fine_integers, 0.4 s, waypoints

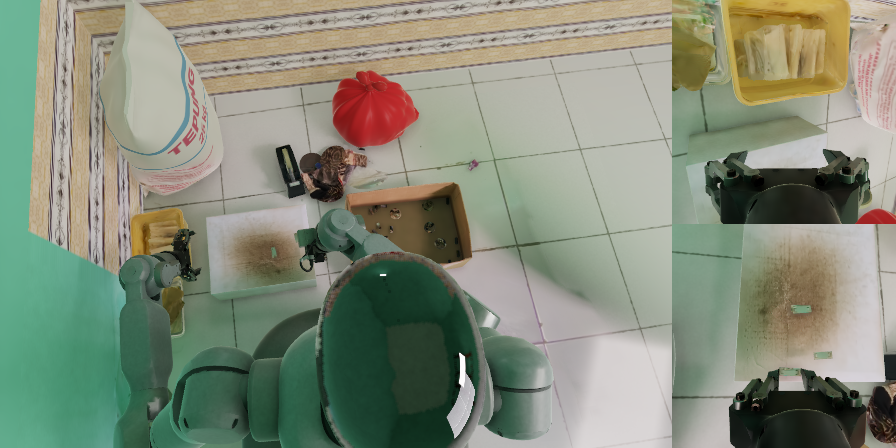R 371 114 148, 7 28 -96, 98 17 13, 28. L 373 418 169, 43 -16 -89, 90 11 42, 97. Camera 12 58 1509, 31 -2 -95, -2 -100 2
37065,11360,14826,-19100,-22995,-4056,2801,37295,41812,16935,18283,19750,2548,9660

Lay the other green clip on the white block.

37090,13055,14081,-18921,-22999,-4145,0,37289,41826,16940,18286,19748,2559,9660
